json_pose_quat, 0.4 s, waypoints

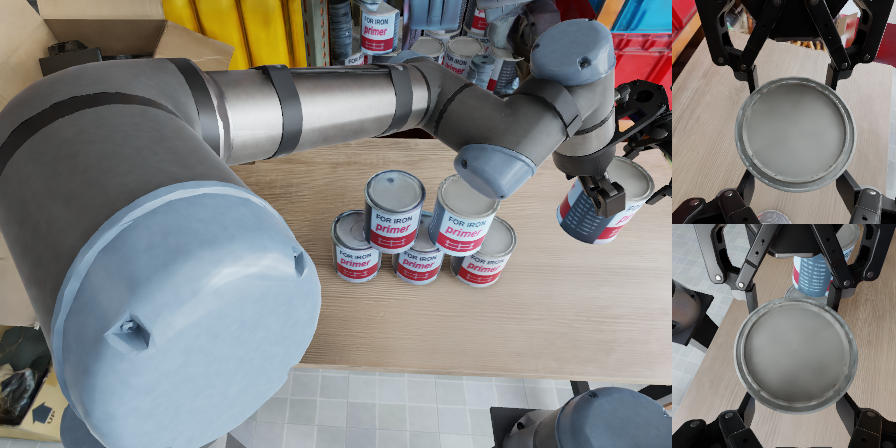R 376 -430 236, -15 48 -86, 95 30 0, 76. L 351 -352 239, 15 -48 -87, -95 -30 0, 77. Camera -109 4 754, 60 6 -80, 6 -100 -3
{"right": {"position": [0.376, -0.430, 0.236], "rotation": [0.210, -0.572, -0.778, -0.153], "gripper": 0.076}, "left": {"position": [0.351, -0.352, 0.239], "rotation": [0.154, 0.779, -0.571, 0.208], "gripper": 0.077}}

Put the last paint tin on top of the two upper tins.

{"right": {"position": [0.371, -0.399, 0.264], "rotation": [0.205, -0.613, -0.744, -0.167]}, "left": {"position": [0.354, -0.326, 0.268], "rotation": [0.168, 0.744, -0.613, 0.205], "gripper": 0.076}}
